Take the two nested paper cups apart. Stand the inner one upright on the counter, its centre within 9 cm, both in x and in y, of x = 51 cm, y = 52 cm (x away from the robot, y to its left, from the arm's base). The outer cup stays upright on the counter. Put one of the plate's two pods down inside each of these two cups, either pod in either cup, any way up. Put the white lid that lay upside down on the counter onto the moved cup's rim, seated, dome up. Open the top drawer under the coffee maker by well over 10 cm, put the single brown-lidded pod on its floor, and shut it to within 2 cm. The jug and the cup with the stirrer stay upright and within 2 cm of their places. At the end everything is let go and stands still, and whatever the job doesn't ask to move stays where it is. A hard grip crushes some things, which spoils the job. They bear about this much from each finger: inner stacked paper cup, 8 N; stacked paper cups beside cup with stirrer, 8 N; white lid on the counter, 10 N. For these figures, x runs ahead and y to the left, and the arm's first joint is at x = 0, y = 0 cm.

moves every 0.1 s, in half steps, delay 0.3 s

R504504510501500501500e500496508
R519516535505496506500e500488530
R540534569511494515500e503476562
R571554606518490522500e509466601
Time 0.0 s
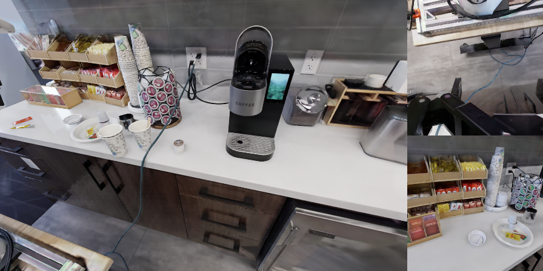C538 R367549340504594465410519540088e344464248

R603574631523490528500e524460637
R635588645527490529500e544460661
R663598646532490528500e566468674
R684604632533490521500e587478673
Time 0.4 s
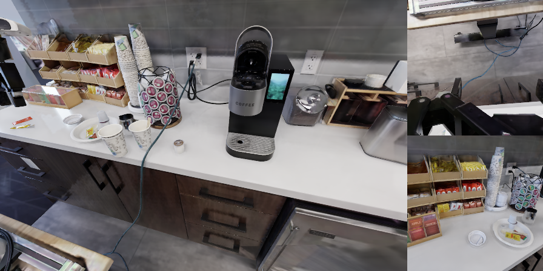C538 R373554350502596473408512537088e345461255

R692606609532492514500e601492658
R683600581528494509500e603504634
R654582559524496505500e593510605
R610556542517496503500e570512572
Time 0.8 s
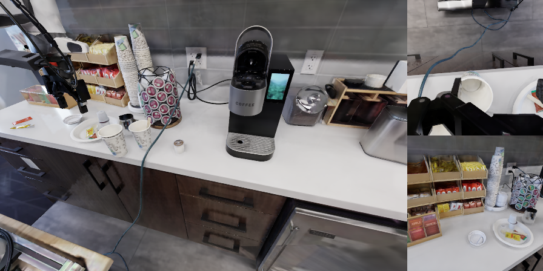C538 R397569369493599490406496533088e351457276

R561528530511498503500e541508541
R526506525507498502500
R508492520
R502488517
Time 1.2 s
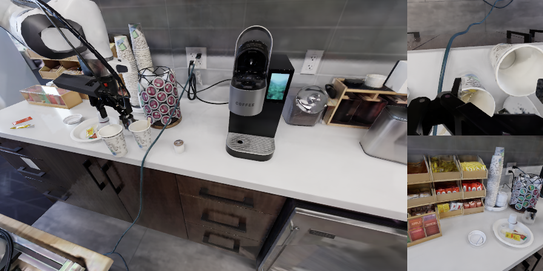C538 R419582375491600500405491531088e363458290

R502490514
R504492510
R504494507
R503496503
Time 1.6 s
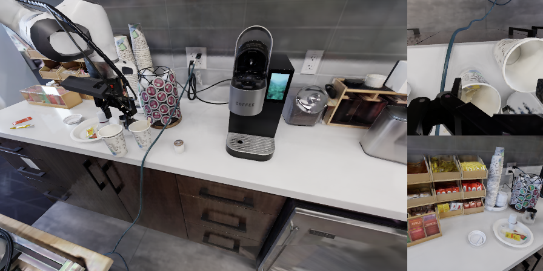C538 R421583377491600501405491530088e365458293

hold
hold
hold
hold
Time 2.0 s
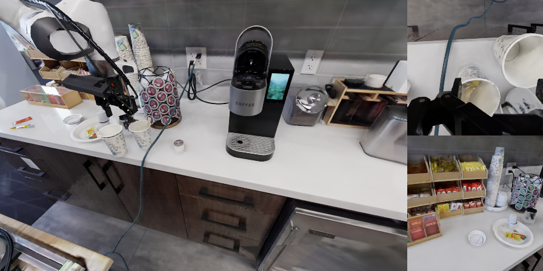C538 R422582378490599503405490530088e365458293

R486518497500500500460
R475530493500500500460
R468540492500500500460
R471546489500500500460
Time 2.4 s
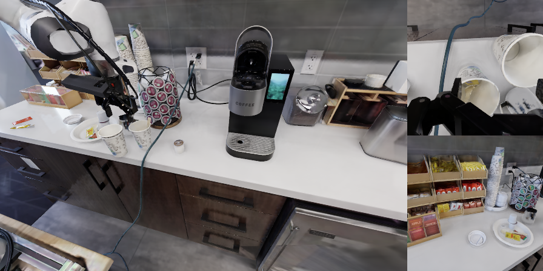C538 R422582378490599503405490530087e365458293

R475542491500500500460
R482538492499502499464
R487528495499502499473
R489524497500502500482
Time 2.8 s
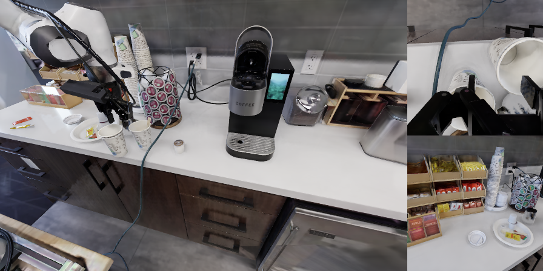C538 R418587377490599503405489529049e366458294

R492524497500502500491
R492524497
R492526497
R490526498
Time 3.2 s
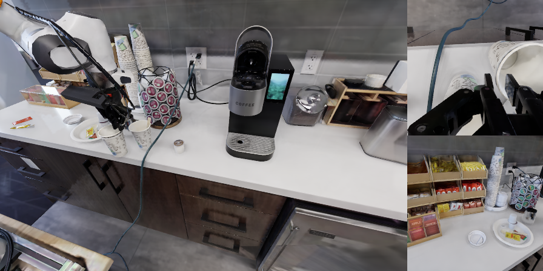C538 R417590377490599503405489529022e367459295

R490520498
R490516498
R492510497
R492508497
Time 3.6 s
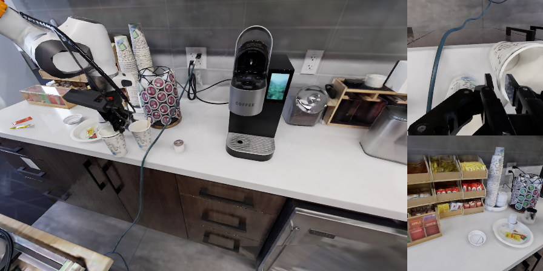C538 R417593377489599503405489530022e368459296

R492506497
R492506497
R492506497
R494504497
hold
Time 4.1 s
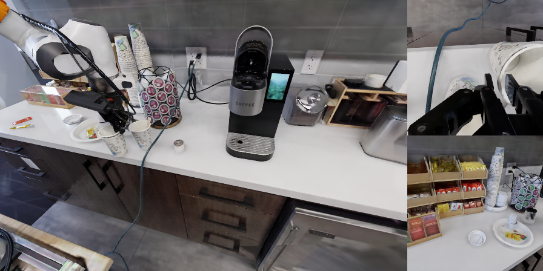C538 R417594377489599503405489530022e368459296

hold
hold
R501498499499502499478
R500498500499500499478
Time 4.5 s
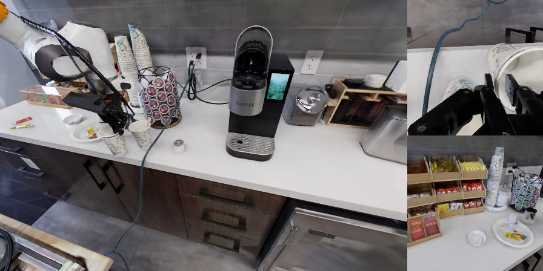C538 R416594377490599503405489529022e368459296

R500498500499500499480
R500498500499500499490
R501498499499500499495
R503498497499500499495
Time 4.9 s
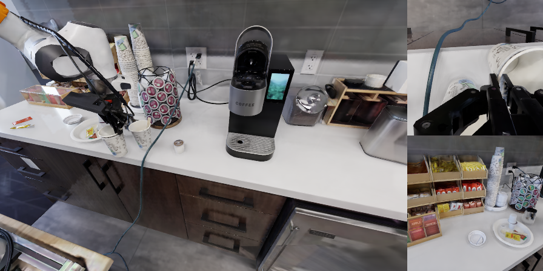C538 R416595377490599503405489530007e368459296

R503498497499498499495
R503498497
R503498497
hold
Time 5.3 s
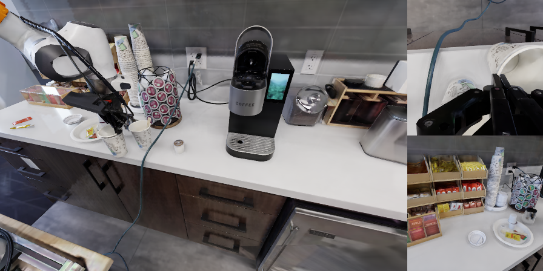C538 R416595377490599503405489531004e368459296

hold
R501476499
R500452500
R499432499
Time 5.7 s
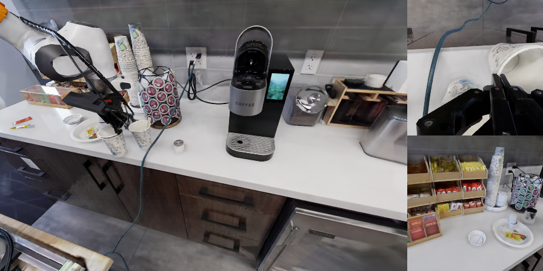C538 R416594377490599503405490530004e368459296

R499420499
R499404496
R499394496
R499380496
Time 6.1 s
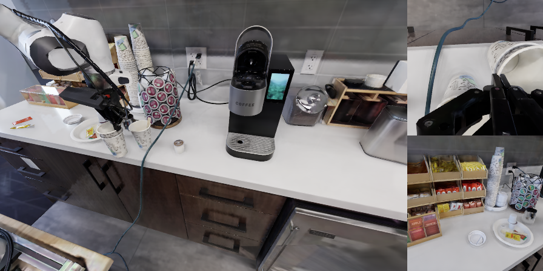C538 R416589377491600503405490530004e365458293

R497372497
R486372491
R474376484
R476414486
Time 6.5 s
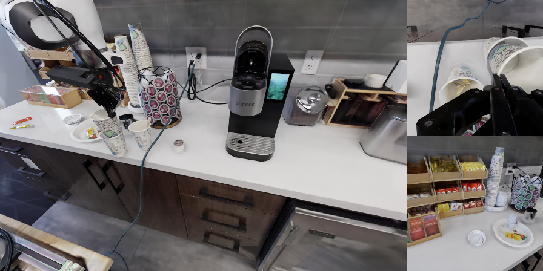C538 R416573377491600503405491530004e359457287

R483452491
R490484495
R494500500
R496506501
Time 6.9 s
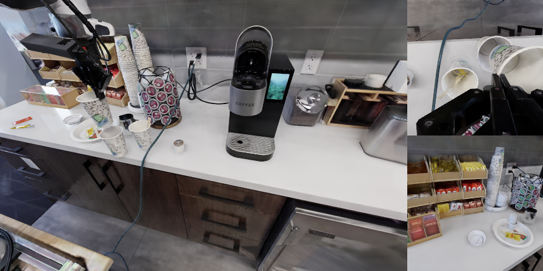C538 R414556375492600504405491530004e353457279

R496504504
R498504507
R500500508
R500498508
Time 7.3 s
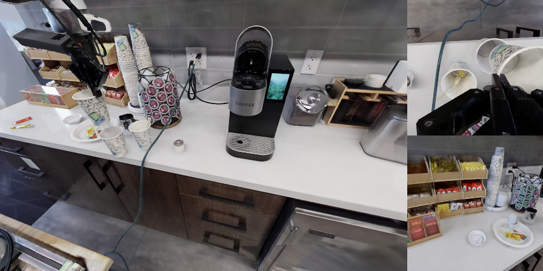C538 R413555374491600503405491530004e352457278

R500498506
R498498504
hold
hold
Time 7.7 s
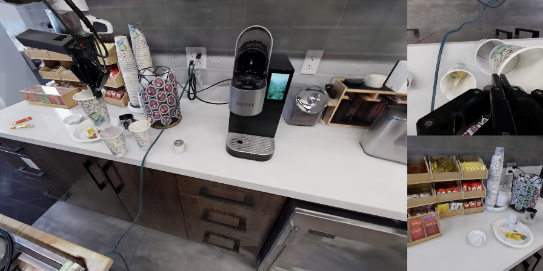C538 R413556375490600502405490530004e352457279

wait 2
R473500512
R445502526
R422504540
R434502532
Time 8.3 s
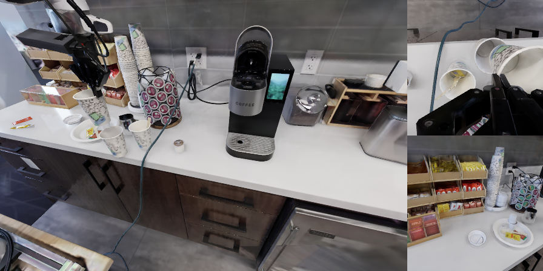C538 R413555375490600502405490529004e352457279

R434504532
R432504533
R424506538504504502496
R441506530506504500496
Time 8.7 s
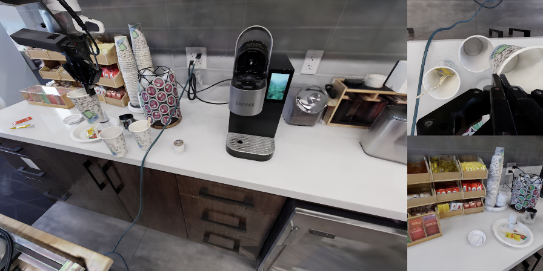C538 R402556381491600501405491528004e351457280

R438508533506504500496
R436508537506504500496
R425512545506504500496
R442510538506504500496
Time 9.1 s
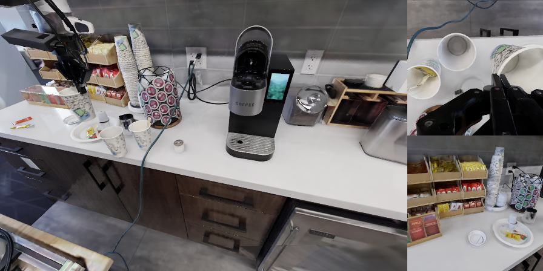C538 R392556385490599500405490528004e350457280

R439512540506504500496
R438512545506504500496
R427512551506504500496
R443510542
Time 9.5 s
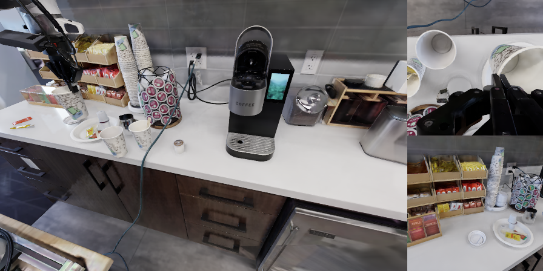C538 R382557390490600500405490529004e350457281

R440512545
R438512547
R427514554
R443512545
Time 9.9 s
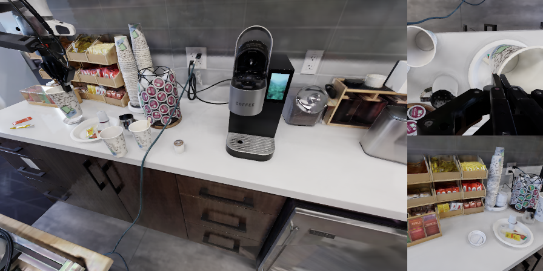C538 R371558395491600501405491529004e350457283

R440512545
R438512547
R427512554
R443510545
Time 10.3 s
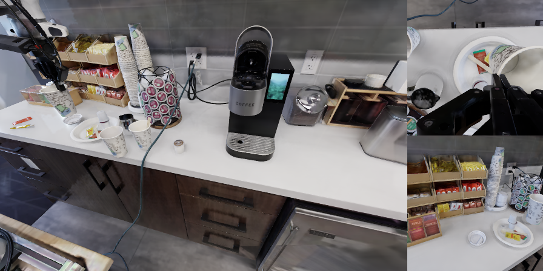C538 R361560400490600501405491529004e350457286

R445512546
R445512549
R434514553
R449514545
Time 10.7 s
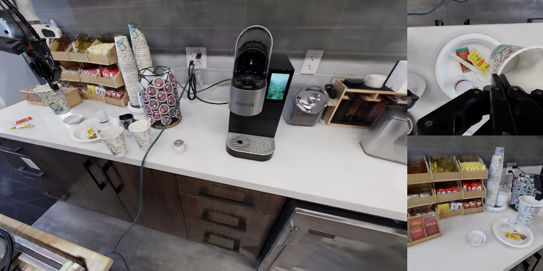C538 R351561405489599502405489529004e351458290

R445514546
R443514550
R432514556
R447514546
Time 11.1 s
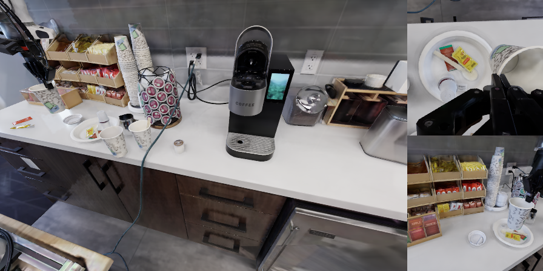C538 R341562410489599502405489530004e353458295

R443516548
R440518550
R430518557
R443516548
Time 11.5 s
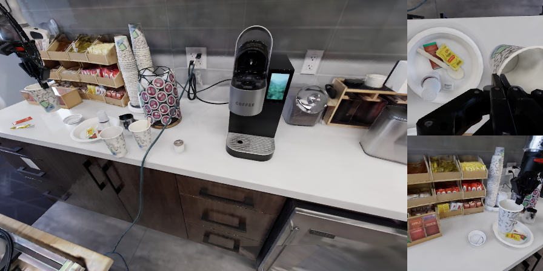C538 R331563416489599501405489530004e355460302

R440520550
R437522553
R427526557
R440522547
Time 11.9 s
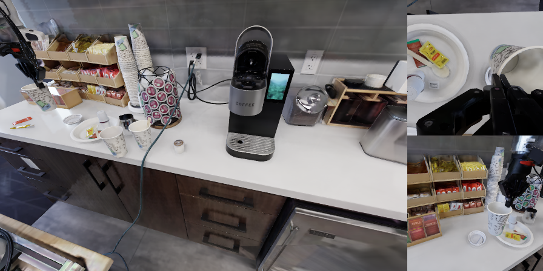C538 R321565421490599501405490530004e356463310

R438526547
R435530550
R426534555
R440528545
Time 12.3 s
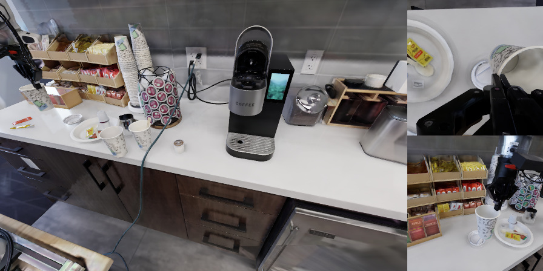C538 R313567426490599502405490530004e357466317

R440534547
R440540550
R433544554
R446538542
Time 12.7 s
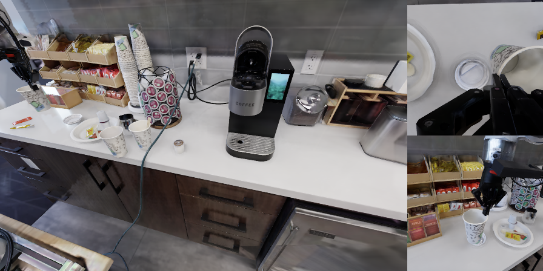C538 R302571432489599502405489530004e356471326

R448548541
R449556542
R453556541
R459562535
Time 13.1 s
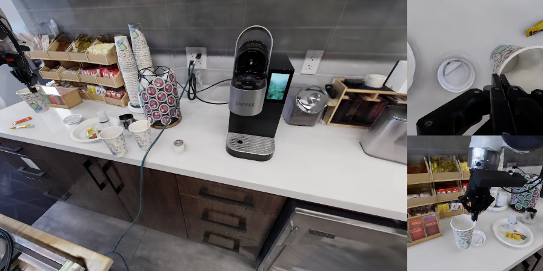C538 R293577437489599502405489530004e354477333

R468562530
R476558527
R486540524
R491534519
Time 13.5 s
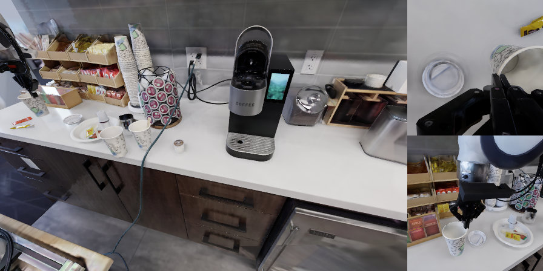C538 R287584440490599501405490530004e352483339

R494528517
R494528514506500497496
R495528513506500497496
R495526513506498497496
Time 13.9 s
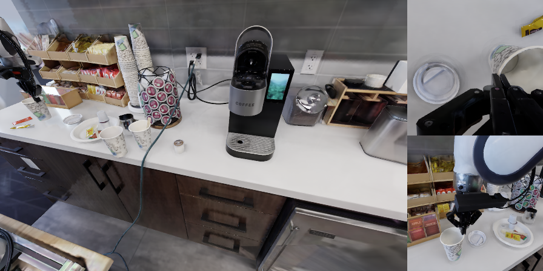C538 R286591441489599500405490531004e351487342

R495526513506498497496
R495524513506500497496
R495522513506500497496
R494516511507500499496
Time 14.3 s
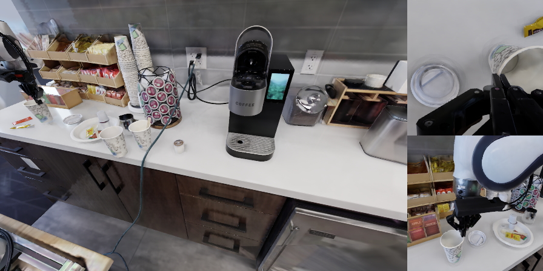C538 R285594441489599500405490531004e350488343

R494512511507498499496
R497508511506498497496
R498506510506498497496
R497506508506498497496
